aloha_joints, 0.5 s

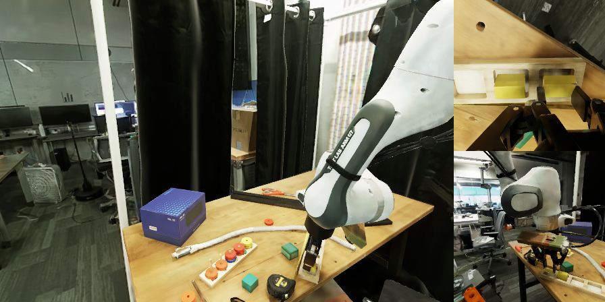R joints 4 -4 -10 -167 22 171 -46, 371 -53 36, 15 5 -99, -30 95 1, 31. Camera 137 472 527, 70 -66 -27, -70 -72 -5
[0.064, -0.076, -0.173, -2.912, 0.391, 2.979, -0.806, 0.37]

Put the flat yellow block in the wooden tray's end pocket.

[0.064, -0.054, -0.171, -2.889, 0.383, 2.969, -0.795, 0.00]
